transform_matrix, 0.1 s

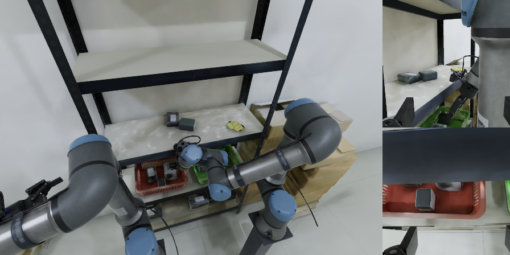R 345 81 -115, 50 8 -86, 1 -100 -9, 87. L 161 511 149, 41 -91 7, -91 -41 0, 88. Camera -303 205 729, 73 -21 -65, -27 -96 1
right matrix: 0.866 0.012 0.500 0.345 -0.034 -0.996 0.084 0.081 0.499 -0.090 -0.862 -0.115; gripper: 0.087
left matrix: -0.025 -0.913 0.407 0.161 0.067 -0.408 -0.911 0.511 0.997 0.004 0.071 0.149; gripper: 0.088

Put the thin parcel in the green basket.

right matrix: 0.940 0.001 0.342 0.337 -0.078 -0.974 0.215 0.051 0.333 -0.228 -0.915 -0.047
left matrix: -0.025 -0.913 0.408 0.161 0.068 -0.409 -0.910 0.511 0.997 0.005 0.073 0.149
